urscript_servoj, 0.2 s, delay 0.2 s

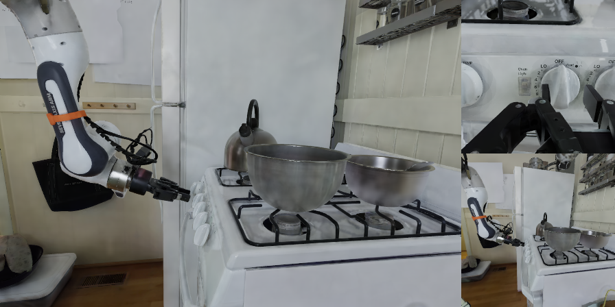R joints -16 10 8 -150 -126 121 -19, 498 -214 -14, 55 -76 -33, -81 -59 1, 40. Camera -108 -661 251, 88 44 -17, 45 -89 4
servoj([-0.2742, 0.1813, 0.1422, -2.6176, -2.2045, 2.1168, -0.3292])
rq_move(139)

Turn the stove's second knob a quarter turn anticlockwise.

servoj([-0.2965, 0.2430, 0.1272, -2.5628, -2.2498, 2.1295, -0.3124])
rq_move(254)
